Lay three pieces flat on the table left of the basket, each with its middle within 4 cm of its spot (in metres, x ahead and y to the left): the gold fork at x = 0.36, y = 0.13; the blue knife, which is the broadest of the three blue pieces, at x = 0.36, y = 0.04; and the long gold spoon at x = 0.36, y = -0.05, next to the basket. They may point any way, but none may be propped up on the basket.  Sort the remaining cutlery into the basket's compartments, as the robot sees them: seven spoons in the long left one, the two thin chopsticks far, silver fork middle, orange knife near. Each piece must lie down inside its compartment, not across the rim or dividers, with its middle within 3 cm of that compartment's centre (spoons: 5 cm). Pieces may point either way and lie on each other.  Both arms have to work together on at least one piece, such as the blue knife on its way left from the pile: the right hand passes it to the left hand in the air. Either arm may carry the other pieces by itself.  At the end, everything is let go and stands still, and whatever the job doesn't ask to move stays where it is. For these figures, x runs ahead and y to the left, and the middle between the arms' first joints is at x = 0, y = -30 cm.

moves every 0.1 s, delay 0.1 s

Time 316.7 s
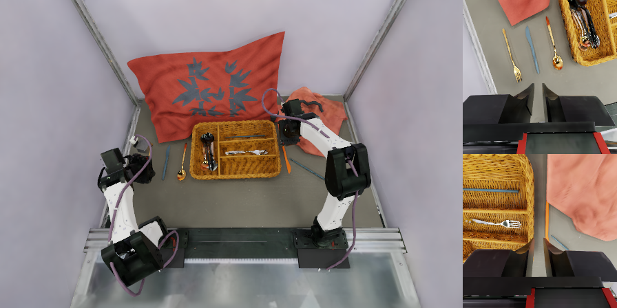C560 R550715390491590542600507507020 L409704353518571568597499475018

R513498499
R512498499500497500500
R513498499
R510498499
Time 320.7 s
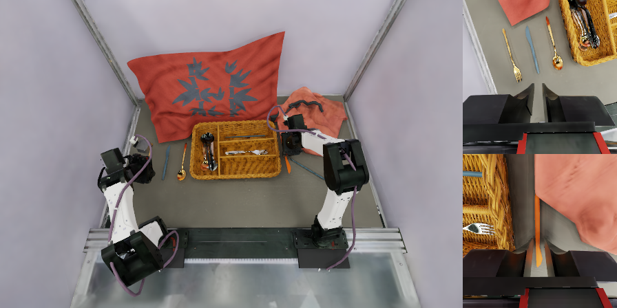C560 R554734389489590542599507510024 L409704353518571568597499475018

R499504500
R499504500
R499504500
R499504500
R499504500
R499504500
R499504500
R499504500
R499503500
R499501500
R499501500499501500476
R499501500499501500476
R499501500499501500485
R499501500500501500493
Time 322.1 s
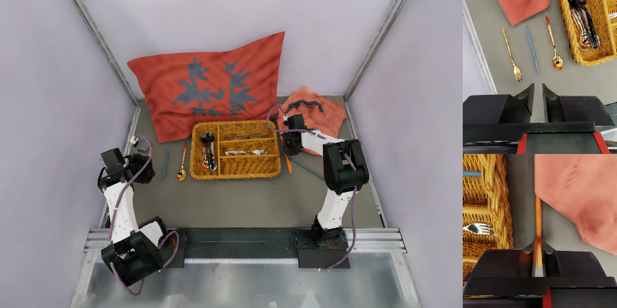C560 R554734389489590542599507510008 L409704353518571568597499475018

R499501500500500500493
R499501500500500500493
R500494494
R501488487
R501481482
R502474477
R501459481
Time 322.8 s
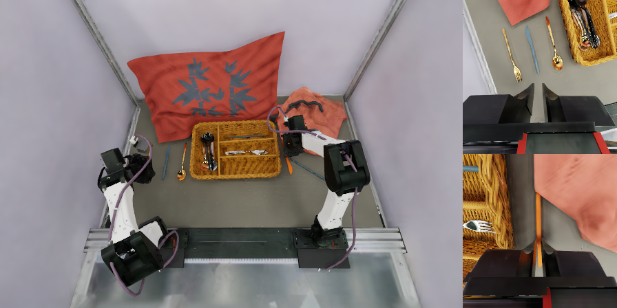C560 R555733385490591541599507510008 L409704353518571568597499475018

R500447487
R500438492
R499430497
R499444499
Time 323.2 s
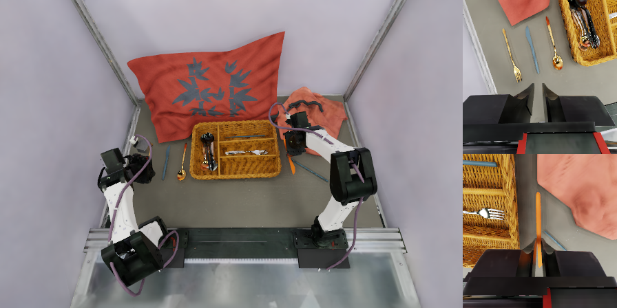C560 R555722383489591540599507510008 L409704353518571568597499475018

R500463494
R501482490
R501488491
R500487495
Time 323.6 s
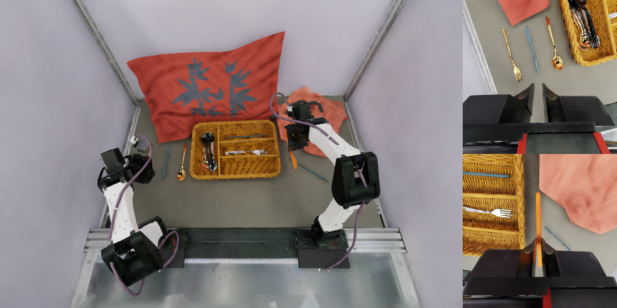C560 R555714383489591540599507510008 L409704353518571568597499475018

R499486498
R499486500
R499487502503501501493
R500490503
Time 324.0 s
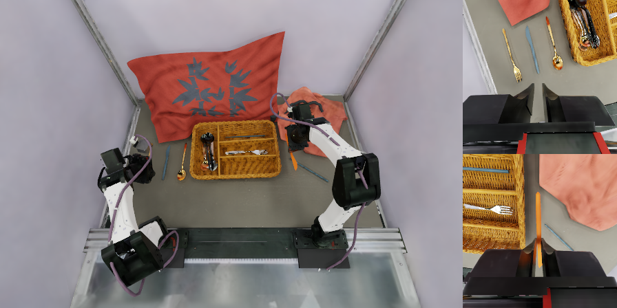C560 R555712382490591540599507510008 L409704353518571568597499475018

R500495503
hold
hold
hold
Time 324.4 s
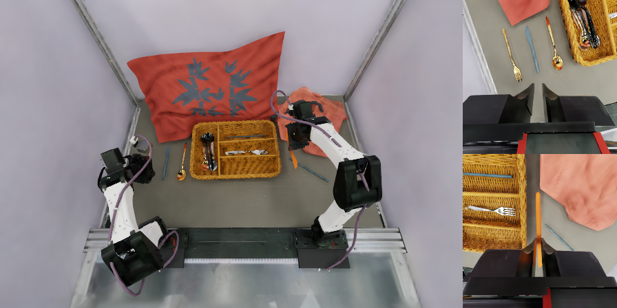C560 R555710382489590542599508509008 L409704353518571568597499475018

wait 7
R491502498500492499493
R481502496500484499493
R473503493500477498493
R467503492500472498493
R466504491499470499493
R467505490499469499493
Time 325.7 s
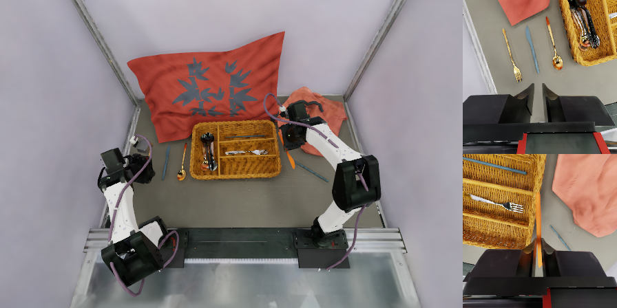C560 R548709381484590541596505526008 L409704353518571568597499475018

R468507489498469499493
R468508488498468498493
R467508488498468498493
R466508488499468499493
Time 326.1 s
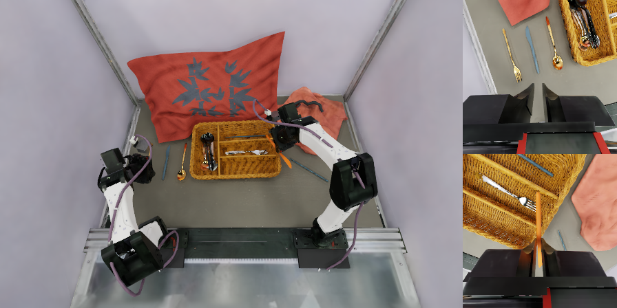C560 R538709380474590535585504553008 L409704353518571568597499475018

R467508487499468499493
R467507486499468499493
R467507487498468499493
R467507486498468499493
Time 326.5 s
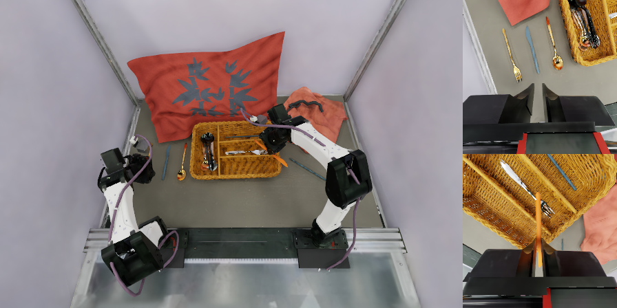C560 R530710378468590529570502572008 L409704353518571568597499475018

R467508486498468499493
R468508484498468499493
R468508484498467500493
R468508484498467500493
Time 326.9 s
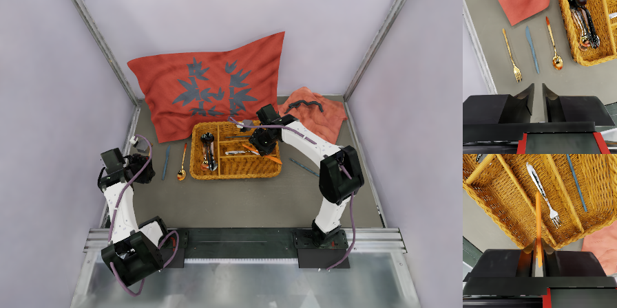C560 R519710376462590519545500589008 L409704353518571568597499475018

R468509483498467500493
R468510482498468500493
R469519481497468500493
R470527482497469500493
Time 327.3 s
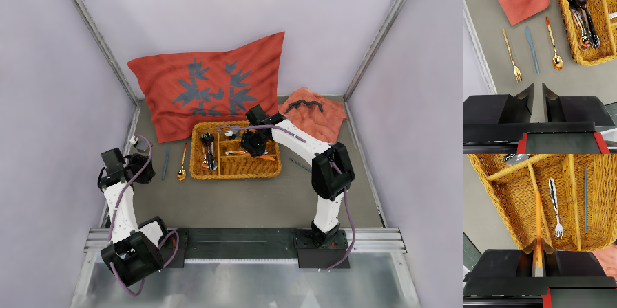C560 R510711374458590510519498598008 L409704353518571568597499475018

R479536485497477500493
R488537487496484500493
R493533491497490501493
R496532491497493502493
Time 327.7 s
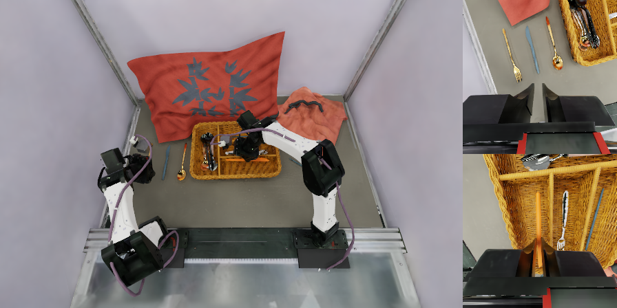C560 R505717373459591503504499600008 L409704353518571568597499475018

R497531490497494502493
R497530490496494501493
R497523491496495501493
R497522491496495501493
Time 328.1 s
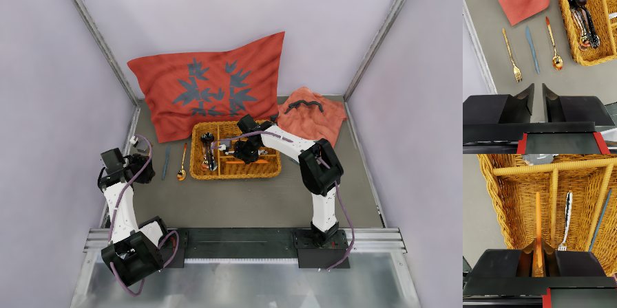C560 R505722373458591503502498600008 L409704353518571568597499475018

R498522489496496501493
R498521488496496501493
R499523488495496501493
R499523488495496501493
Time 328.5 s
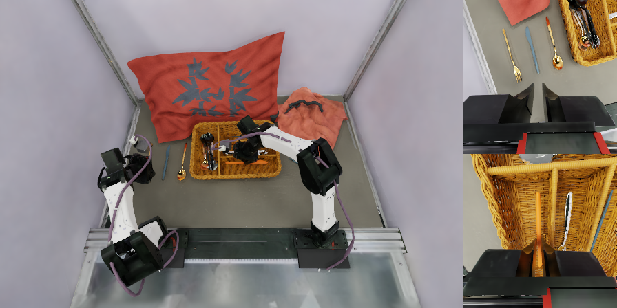C560 R505724373458591503502497600008 L409704353518571568597499475018

R499522488495496501493
R500520487495496500493
R500517487495496500493
R500516487495496500493
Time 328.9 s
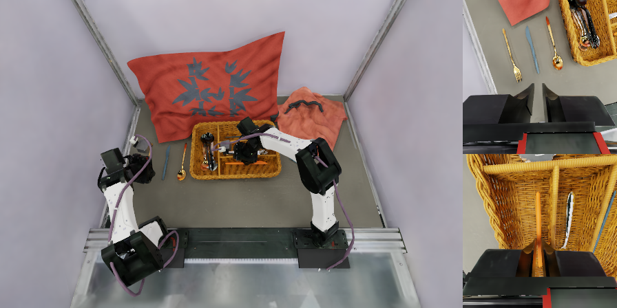C560 R504726373458590504502497600008 L409704353518571568597499475018

R500516487495496500493
R500516487495496500493
R500514488495496500493
R499509492497497500493
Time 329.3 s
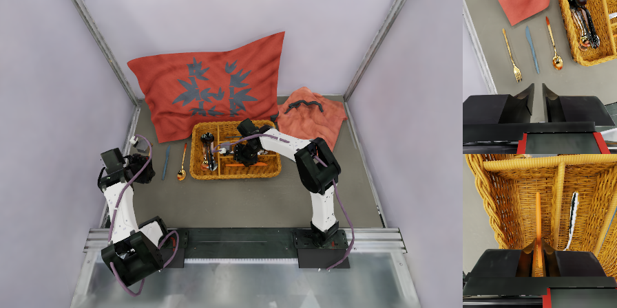C560 R505729372458591501501500600008 L409704353518571568597499475018

R498502496
R498499498
R499498499
hold
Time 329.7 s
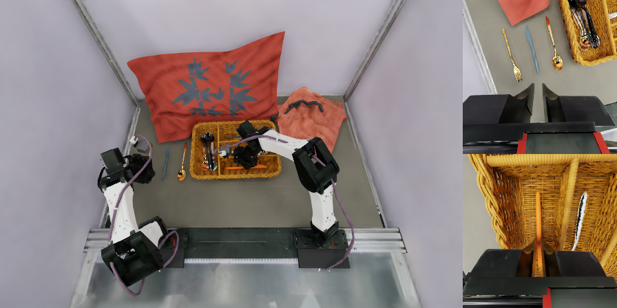C560 R504730370458591498498502600008 L409704353518571568597499475018

R501498501
R501498501
R501498501
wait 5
R500498501500500500514
R500499500500500500511
R500498501500500500510
R500499501
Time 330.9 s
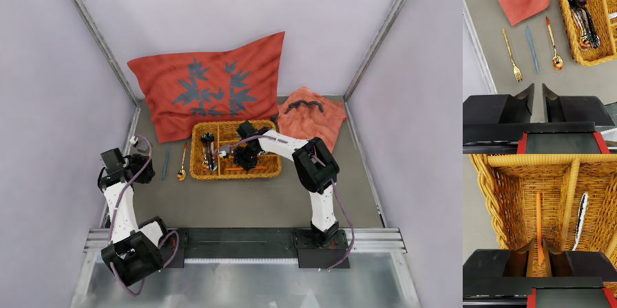C560 R504730370457590498498502600019 L409704353518571568597499475018

R500499500
R500498500
R500475500500500503500
R500452501500500506500
R503435501500501509500
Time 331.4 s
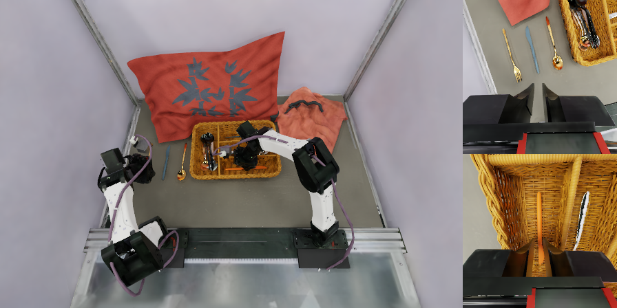C560 R505729369458591496498504600019 L409704353518571568597499475018

R505424503502502512500
R522441502502507509500
R537465500500510505500
R538485498498510502500
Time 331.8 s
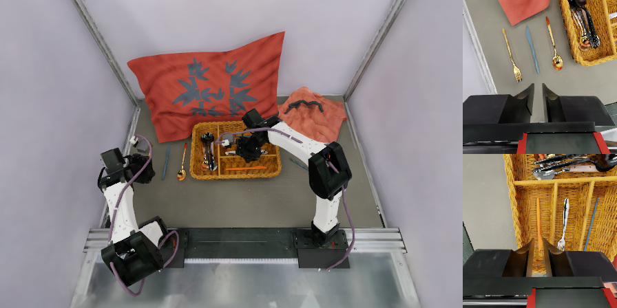C560 R508709371449586503502498600019 L409704353518571568597499475018

R542500495496511500500
R543506495496512500500
R546506495497513500500
R534501499499511501500
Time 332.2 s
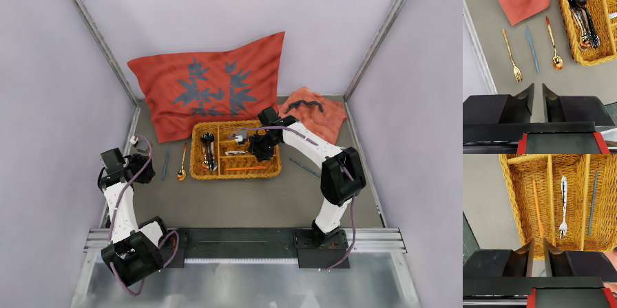C560 R520710370451587505512501599019 L409704353518571568597499475018

R532498502501511502500
R534499502501511502500
R543503500500513501500
R534502502501511501500
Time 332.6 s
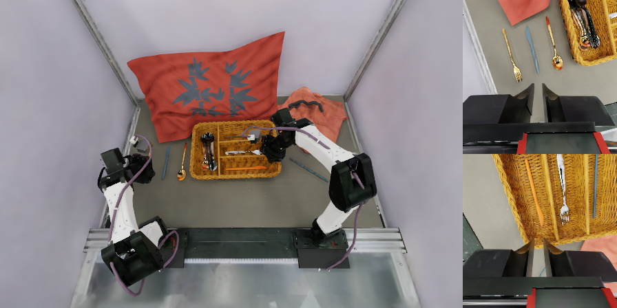C560 R531710369452587509523502597019 L409704353518571568597499475018

R533501502502510501500
R534502502502509501500
R542504502501511501500
R535502503501510501500
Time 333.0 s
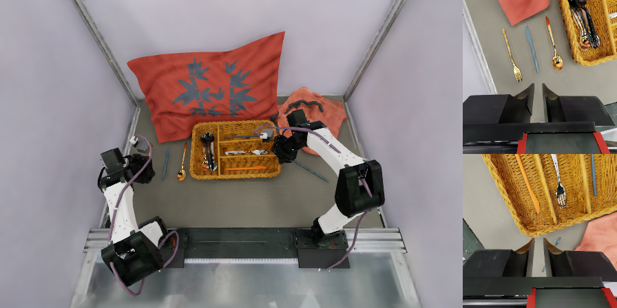C560 R543710369453587515534502594019 L409704353518571568597499475018

R534504502501509501500
R534505499501508501500
R533506498501508501500
R538508500501510500500
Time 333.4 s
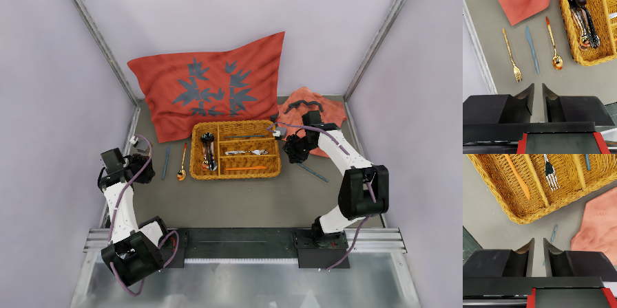C560 R554711369455587520544502590019 L409704353518571568597499475018

R535510500501509500500
R531511500501508501500
R528511501501507501500
R523510502502506501500
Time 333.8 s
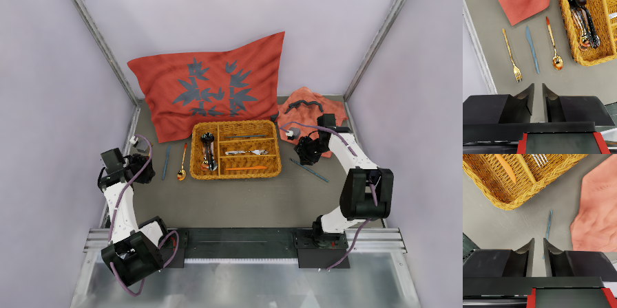C560 R567714368459588524555503584019 L409704353518571568597499475018

R518509503502504501500
R515509502502504501500
R513508502502503501500
R511509501501503501500
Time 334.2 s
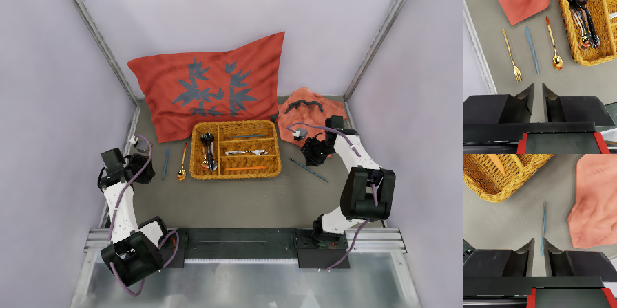C560 R572716368460588527558501581019 L409704353518571568597499475018

R510508501
R509508501501502501500
R509509501501502502500
R508509500500502502500
